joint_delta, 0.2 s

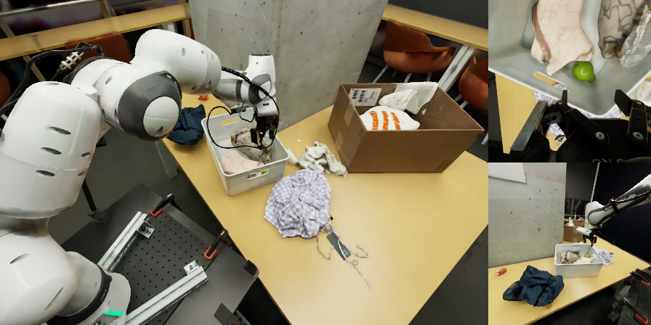R joints 2 47 -2 -78 -10 122 97, 725 -33 210, -4 -16 -99, 100 -3 -3, 76. Camera 128 -386 866, 52 41 -75, 62 -79 0

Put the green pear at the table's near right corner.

R498517502520503500493501
